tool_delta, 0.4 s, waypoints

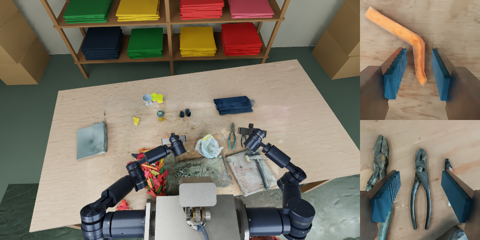R 437 1260 707, 8 84 53, 99 1 -16, 43. L -79 1345 677, -6 91 40, 99 0 16, 26. Camera 1363, -2 84 54, 100 2 0

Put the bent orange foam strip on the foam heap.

R500500500500500500499 L499502502500500500499
